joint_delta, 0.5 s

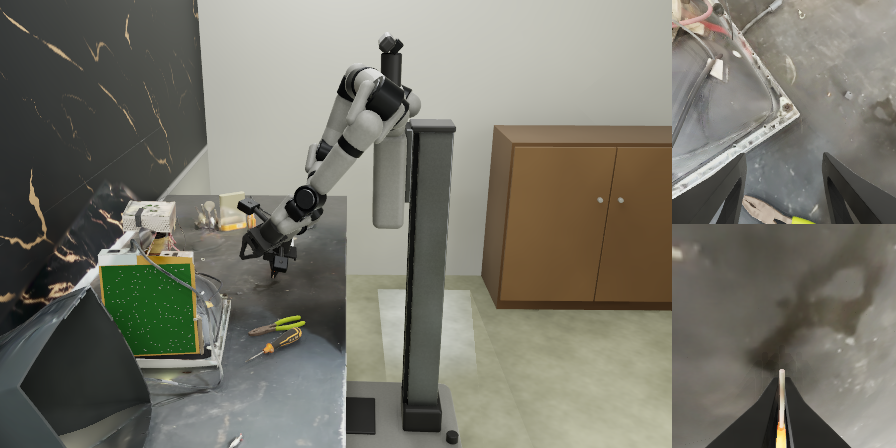R joints -23 -3 -87 -79 -42 78 -48, 373 98 22, 27 -9 -96, 96 16 25, 4. L joints -42 97 -79 -109 61 -10 -12, 392 362 203, 64 -32 -70, -45 -89 0, 49. Torso joints 705. Base. Camera 94 1886 842, 5 -94 -34, -100 -5 0

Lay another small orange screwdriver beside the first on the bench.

R474505482459502529477511 L500500500500500500500501 B500500500
